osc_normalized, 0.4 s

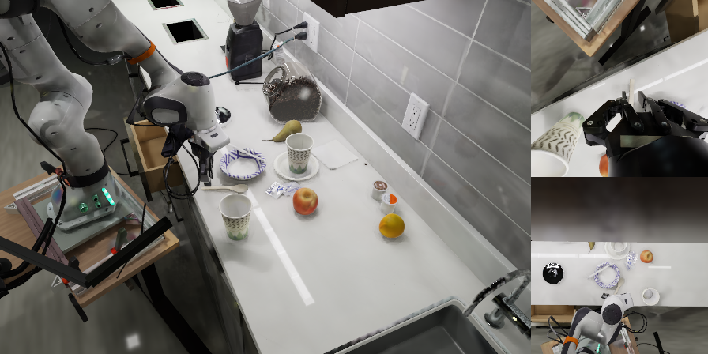R 263 -250 49, 1 0 -100, 69 72 1, 32. Camera -191 -1013 876, 49 54 -68, 74 -67 0

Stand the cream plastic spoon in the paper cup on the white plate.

[0.002, 0.015, -0.042, 0.000, 0.000, 0.000, 0.28]
